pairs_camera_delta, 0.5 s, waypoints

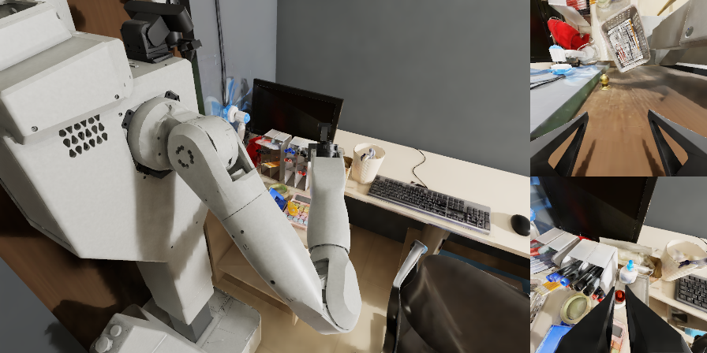R 207 -90 1100, 10 -11 99, 99 6 -9, 15. L -305 -382 1038, 2 80 60, -49 53 -69, 89. Camera 832, 0 -78 -62

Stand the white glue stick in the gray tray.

R: position x=+36 y=-7 z=+14 rotation rx=+0.0 ry=+2.4 rz=+2.0 grip=-15
